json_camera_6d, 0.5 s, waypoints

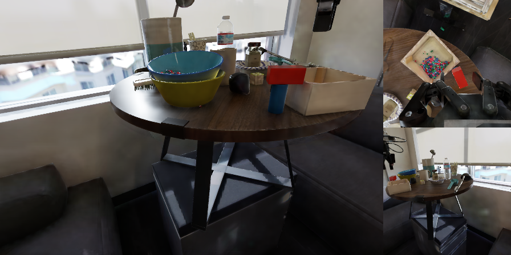R 219 -168 309, 5 89 45, -58 39 -71, 64. Camera 162, -5 -88 -47
{"arm": {"position": [0.219, -0.168, 0.309], "rotation": [0.813, 0.222, -0.538, -0.580, 0.393, -0.714], "gripper": 0.064}}

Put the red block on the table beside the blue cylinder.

{"arm": {"position": [0.174, -0.160, 0.320], "rotation": [0.955, 0.092, -0.283, -0.293, 0.466, -0.835], "gripper": 0.064}}
